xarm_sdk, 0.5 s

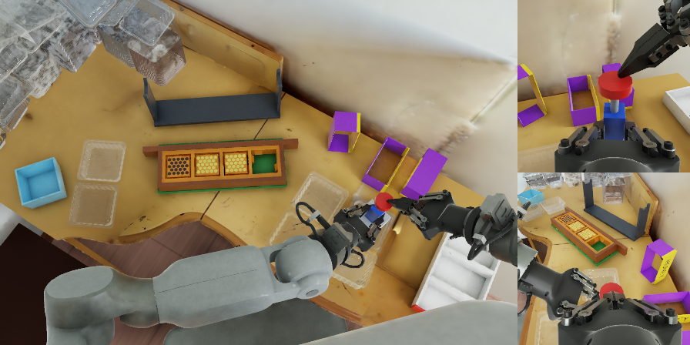R 337 -313 189, 58 46 -67, 62 -78 0, 2. L 348 -310 98, 38 -74 -55, -89 -46 0, 26. Camera 115 8 1083, 36 -9 -93, -25 -97 0
right.set_servo_cartesian([337.2, -312.5, 188.8, 179.6, -47.9, 38.6])
right.set_gripper_position(22)
left.set_servo_cartesian([347.6, -310.4, 98.4, -179.9, -56.4, -63.0])
left.set_gripper_position(248)

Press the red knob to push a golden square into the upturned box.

right.set_servo_cartesian([340.0, -308.3, 160.1, 179.5, -47.9, 39.0])
right.set_gripper_position(19)
left.set_servo_cartesian([347.1, -309.9, 97.5, -180.1, -56.4, -62.8])
left.set_gripper_position(0)
